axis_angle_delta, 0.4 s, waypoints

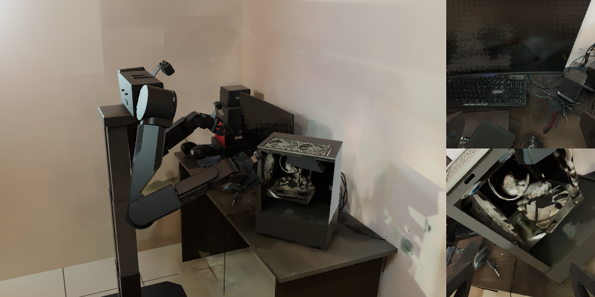R 342 -285 320, 83 43 -35, 18 -81 -56, 85. L 446 227 331, 93 0 -37, -1 -100 -2, 99. Camera -334 -1645 967, 35 87 -34, 93 -37 0

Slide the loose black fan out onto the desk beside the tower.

right position: 4.6 -7.3 -3.0; rotation: 0.96 0.27 0.06 38.2; gripper: 7.2
